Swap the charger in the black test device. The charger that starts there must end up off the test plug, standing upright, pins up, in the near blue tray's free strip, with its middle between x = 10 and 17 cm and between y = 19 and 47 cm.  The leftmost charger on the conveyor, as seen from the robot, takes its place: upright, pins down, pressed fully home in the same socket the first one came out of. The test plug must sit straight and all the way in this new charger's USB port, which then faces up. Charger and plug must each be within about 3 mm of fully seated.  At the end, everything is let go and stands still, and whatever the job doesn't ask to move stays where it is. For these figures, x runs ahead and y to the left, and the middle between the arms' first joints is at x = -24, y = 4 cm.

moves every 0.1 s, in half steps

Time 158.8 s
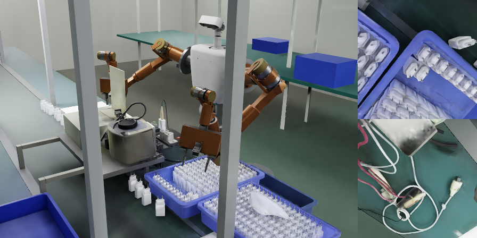C520 R406674788498600500403498522084e409669838 L516675586480596484405485529084e543682628

L497498501e498498499
L487498505500508500500e496498499
L472490505499514502500e492494497
L460482509497520505500e487488491
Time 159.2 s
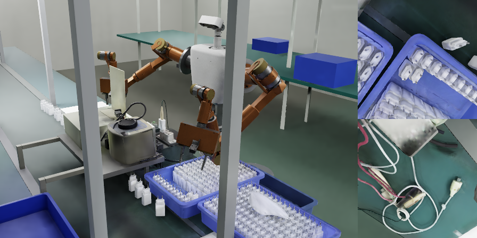C520 R406674788498600500402498522084e408669838 L511672586476595483408483535084e541680626

L448474513496526507500e483484489
L436466517494532506500e478478486
L427458523492536509500e473474482
L422450530491540511500e472470481
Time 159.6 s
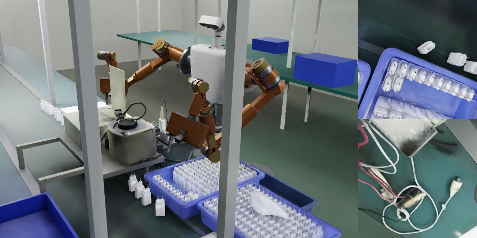C520 R406674788498600500403498522084e408669838 L497662590464592484421480557084e536675623

L418446539490544508500e468466479
L416442550490548508500e467460478
L418438558489550509500e466458475
L423436569487552508500e466454475
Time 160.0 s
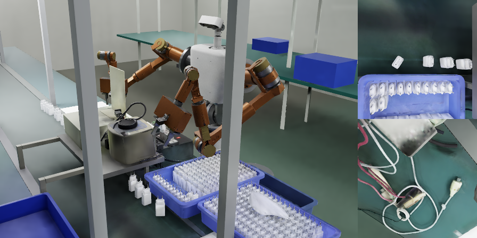C520 R406674788498600500403498522084e408669838 L478648601452587490449481584084e529666617

L428438579487554505500e463448475
L438440586488556504500e463444475
L449444594487556501500e465440477
L461448597487556498500e465438477
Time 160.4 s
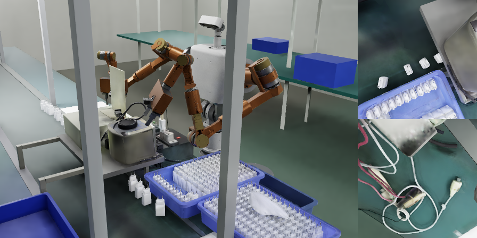C520 R406674788498600500403498522084e408669838 L465634620448585503489490599084e522653611

L472454599489556495500e468434476
L486462599490554493500e470432477
L499468598489554491500e472432481
L511474592489550488500e473430482
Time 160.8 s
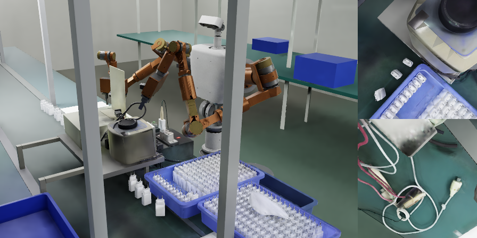C520 R406674788498600500403498522084e408669838 L463627640455588514525497597084e516640607

L522480585491548484500e478430483
L531484579492546483500e481430485
L540486573493542481500e483430486
L547488563495538479500e486432488
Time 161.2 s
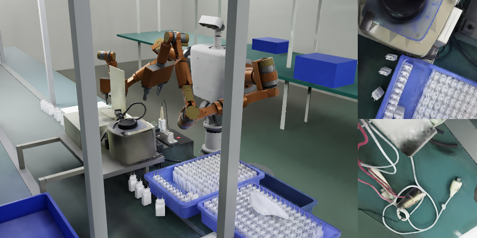C520 R406674788498600500403498522084e408669838 L471623659475594521559497581084e512623603

L551488553496534478500e488434489
L554488546497530476500e491434492
L555488540497526476500e493438493
L555486532497524476500e495442497
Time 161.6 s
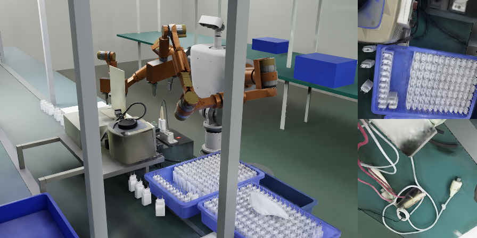C520 R406674788498600500403498522084e408669838 L481621668494597522572489568084e510611601

L551484527500520476500e498446496
L549484523500516478500e498450496
L546482521501514481500e499456497
L541482518501512481500e500460500
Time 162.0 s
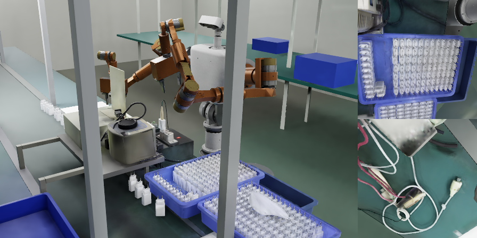C520 R406674788498600500403498522084e408669838 L493617674512597521578477558084e510599600

L536484515502510482500e500466500
L531484511503508485500e501474498
L523486508501506488500e500478500
L514490507501504491500e499486502
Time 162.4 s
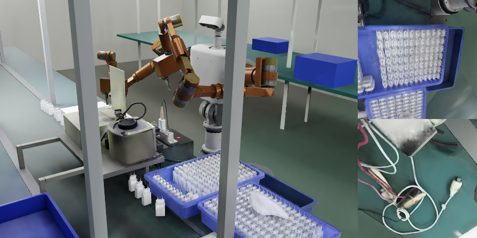C520 R406674788498600500403498522084e408669838 L500614676525595520578468554084e511592599

L509494504e500494500
L503498502e500500500
hold
hold
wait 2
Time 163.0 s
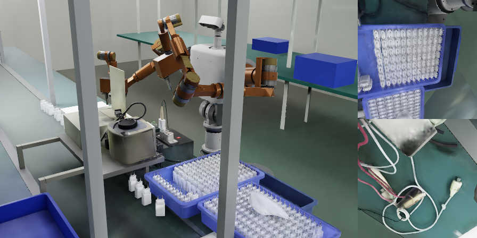C520 R406674788498600500403498522084e408668837 L501613677526594521578467554084e511592599

R512488503500500500462
R523478508500500500462
R537462513498498499482e482486476
R526474508e479478498 Le500500500
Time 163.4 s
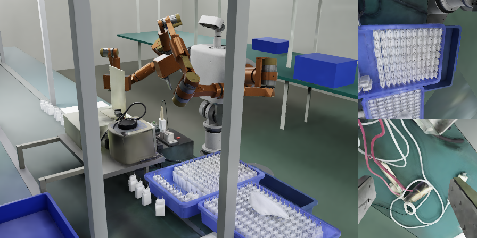C520 R411669790499600500403499522047e407667834 L501613677526594521578467553084e511592599

R504492501e486482514 Le500500500
Re488484521 Le500500500
Re488484521 Le500500500
Re488484521 Le500500500
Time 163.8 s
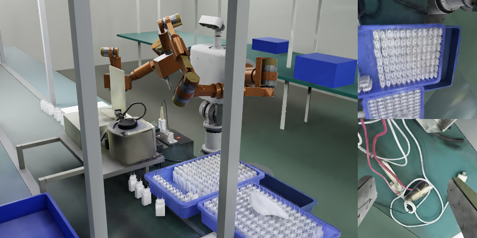C520 R412668790499600500402499522046e404664837 L501613677526594521578467553084e511592599

R522478507500498500500
R543464512492486490500
R544466506485474483500e488484514
R543476505477462473500e496484563
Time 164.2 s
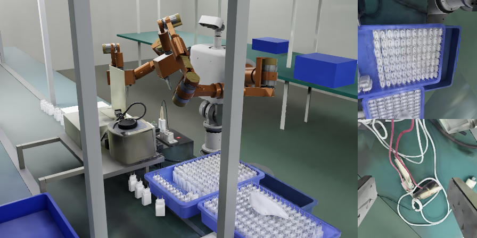C520 R419662792509599492401509507046e404663836 L501613677526594521578467553084e511592599

R541482503471452464500
R547484502467448459500
R552484499464444457500e534518561
R562490484452448463500e549530557
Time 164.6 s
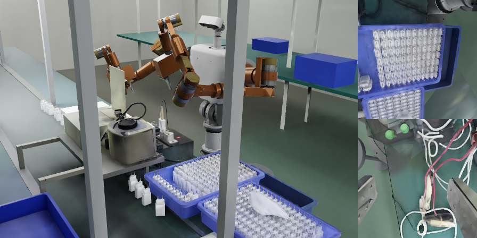C520 R429659791543587476414531460046e412669845 L501613677526594521578467553084e511592599

R568496474445456468500
R576502455435466471500
R579508440427474475500
R575512428426490474500
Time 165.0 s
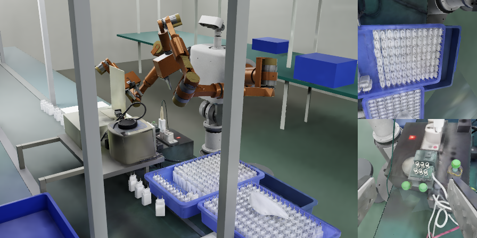C520 R444660780565558451433514427046e437686843 L501613677526594521578467553084e511592599

R570514417427502468500e689582466
R560520422436518466500
R551524428447530464500
R543524435461530469500
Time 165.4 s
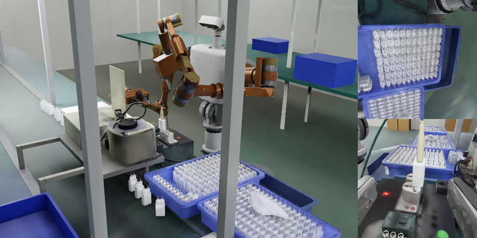C520 R456666764563514424423497436046e478698835 L501613677526594521578467553084e511592599

R540524440473526472500
R537516445485514483500
R532510452493504493500e543492522
R522502464e513496542
